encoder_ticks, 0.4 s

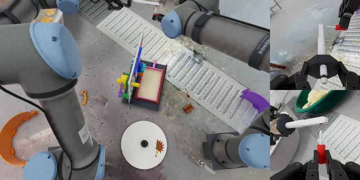R joints -54 -108 -95 -186 -92 221, 621 -83 365, 69 55 -48, 19 -77 -60, 14. L joints -87 -124 -81 -66 26 -239, 709 43 395, 4 -90 -44, -87 19 -45, 51. Camera 43 84 973, 34 -6 -94, -8 -100 3
1430,819,972,-69,997,4565,14,1056,638,1127,1296,2345,-677,51

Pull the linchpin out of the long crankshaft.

1375,779,861,-62,1030,4553,0,1056,638,1127,1296,2345,-677,10
